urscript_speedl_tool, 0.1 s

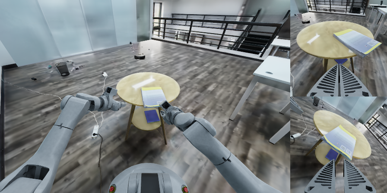R 128 524 568, -12 54 83, 74 -51 43, 26. L -140 529 636, 40 60 70, 87 -2 -49, 0. Base. Camera 584, 0 59 81, 100 0 0

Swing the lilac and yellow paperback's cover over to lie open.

speedl(in_tool([0.030, -0.034, -0.013, 0.05, 0.03, -0.16]), a=5) # right
rq_move(198) # right
speedl(in_tool([0.014, 0.021, 0.009, -0.10, 0.00, 0.07]), a=5) # left
rq_move(254) # left
set_base([0.000, 0.000, 0.00])
